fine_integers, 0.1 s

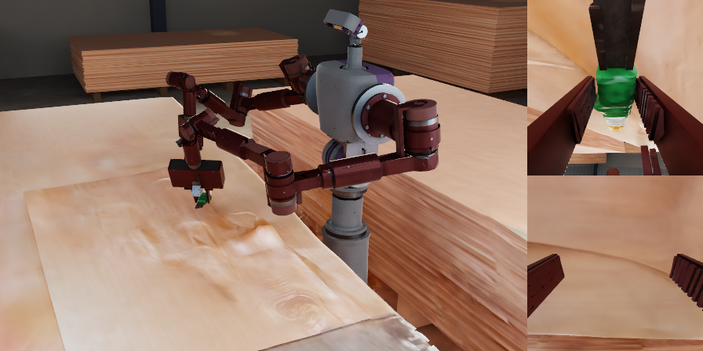R 405 -480 95, 1 -1 -100, 8 -100 1, 92. L 451 -138 81, -23 -42 -88, 89 -46 -1, 33. Camera 894 1679 837, -32 -88 -34, -94 34 0
40471,-48049,9471,31331,1191,80,9200,45143,-13759,8107,24148,14735,-6199,3269

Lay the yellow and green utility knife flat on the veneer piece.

40475,-48066,9485,31327,1178,89,9200,47331,-16263,7495,21622,17426,-5623,0
